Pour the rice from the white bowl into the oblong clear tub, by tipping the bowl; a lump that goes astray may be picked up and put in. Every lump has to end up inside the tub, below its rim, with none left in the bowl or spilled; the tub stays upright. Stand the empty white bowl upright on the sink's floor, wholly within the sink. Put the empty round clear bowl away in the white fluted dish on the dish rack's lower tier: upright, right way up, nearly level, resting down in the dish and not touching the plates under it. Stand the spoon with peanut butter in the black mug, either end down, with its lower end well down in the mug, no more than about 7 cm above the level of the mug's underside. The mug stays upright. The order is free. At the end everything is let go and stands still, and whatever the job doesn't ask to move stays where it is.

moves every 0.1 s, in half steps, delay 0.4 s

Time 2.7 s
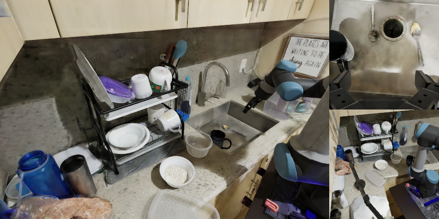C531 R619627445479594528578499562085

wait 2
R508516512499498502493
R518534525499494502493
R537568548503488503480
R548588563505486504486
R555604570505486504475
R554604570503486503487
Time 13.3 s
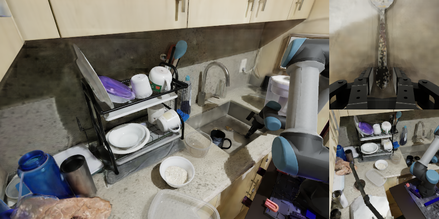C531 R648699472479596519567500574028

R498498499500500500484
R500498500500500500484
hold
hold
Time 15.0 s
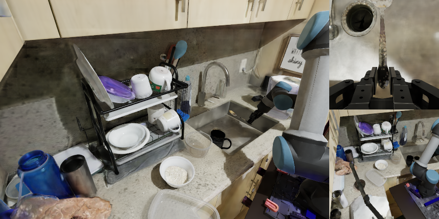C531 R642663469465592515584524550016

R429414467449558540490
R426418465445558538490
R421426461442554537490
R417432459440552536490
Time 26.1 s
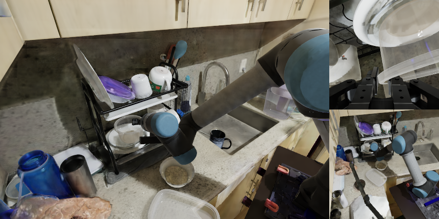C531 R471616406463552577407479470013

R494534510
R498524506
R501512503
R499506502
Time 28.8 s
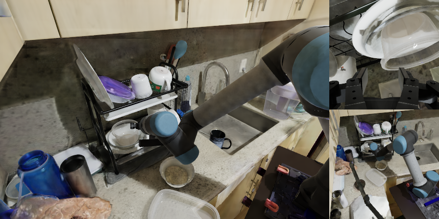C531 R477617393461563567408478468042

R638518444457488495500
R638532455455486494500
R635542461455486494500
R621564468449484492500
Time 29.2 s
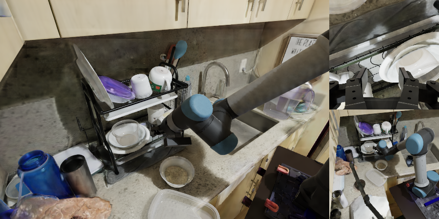C531 R496618379459578547410472467043

R608580469446484491500
R567580480452486491500
R534568486461488495500
R507538494480494496500
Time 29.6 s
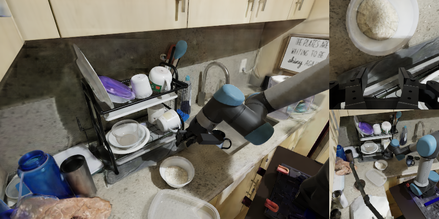C531 R524626370460590515412466468043

R503514497492498499500
hold
hold
hold
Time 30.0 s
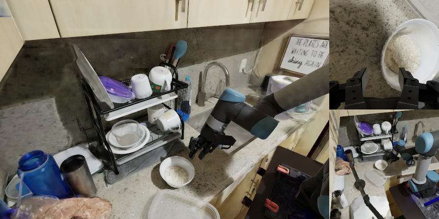C531 R533638367464593489412462471043

hold
R491516496
R483532493
R476556490499498502500
R472566489
R477560488
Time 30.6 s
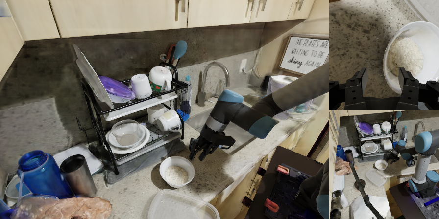C531 R532639367464592488412462471043

R482546491
R493522495501500498460
R497512497501500498460
R500502500500500500460
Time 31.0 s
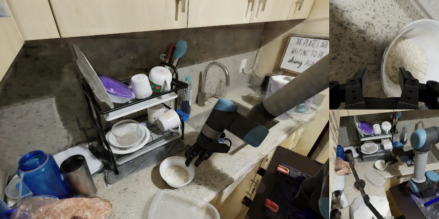C531 R528649366463592487413461471043

R497500501500500500474
R499500502500500500489
R500502500500500500492
R500502500500500500492
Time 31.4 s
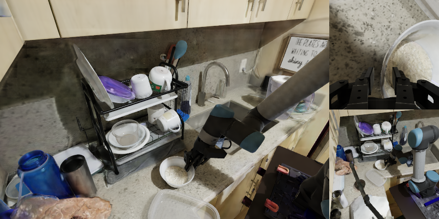C531 R527653365464592488413462470018

R500502500500500500492
hold
R503482499
R503464497
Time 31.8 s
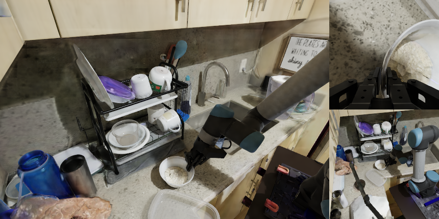C531 R527653365463592488413461470008

R511434483
R520416473501500498492
R535410458507500483492
R542418450514500467492
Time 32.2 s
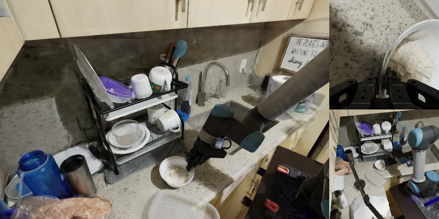C531 R527651364464592487412462471008

R549432438518500457492
R552440433515500459492
R556454426514500460492
R556462421513500462492
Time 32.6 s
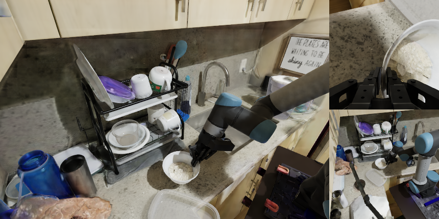C531 R532638359470595489410468470008

R558472418514500465492
R556474417512500466492
R545482432511500474492
R532486448508500480492
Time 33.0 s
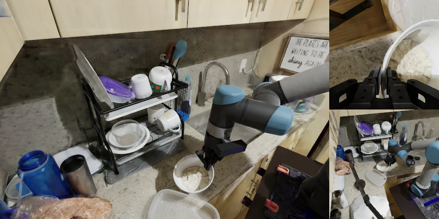C531 R543628344500600500405500468008

R515494474504500491492
R502494490
R497496501
R497496501
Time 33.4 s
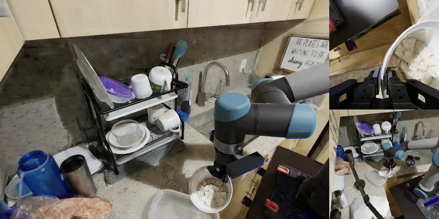C531 R552625332518598506407519469008

hold
hold
hold
R494494498503502493492
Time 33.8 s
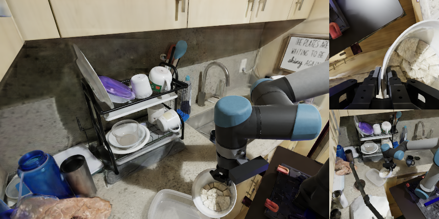C531 R553624330521598507408522469008

R489490495504504484492
R477486493508504469492
R473484491510504461492
R466484488512502455492
R466486488514500456492
R464492487513500458492
R466494488514500460492
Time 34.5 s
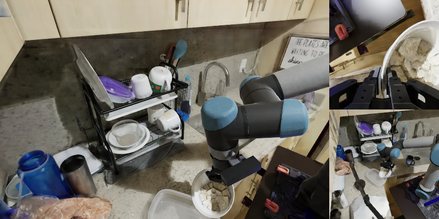C531 R551622329533594509410534472008

R472496489511500468492
R476494490510500471492
R478494491507500477492
R475494492507500477492
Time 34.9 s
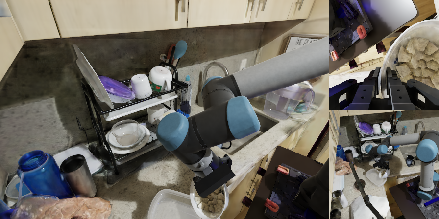C531 R544619327560578517425562477008

R475494492507498477492
R478492491508500475492
R478492491508500475492
R478492491507500477492
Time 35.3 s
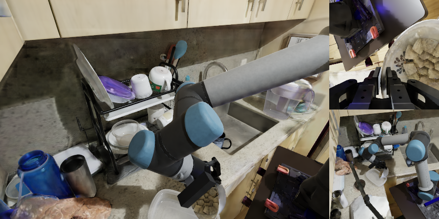C531 R539618325571567521436574480008

R477494493507500477492
R480494492509500478492
R480496492510500476492
R480496492507498477492
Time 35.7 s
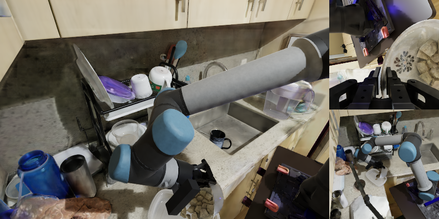C531 R535616324580556523447583484008

R480498492507500477492
R480498492507500477492
R480500492508500475492
R480502492508498475492
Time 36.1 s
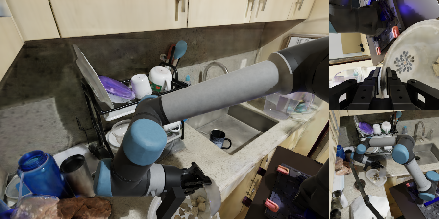C531 R531614323587543526459590488008

R483502493506500481492
R487502495506500485492
R494502498503500493492
R498504499
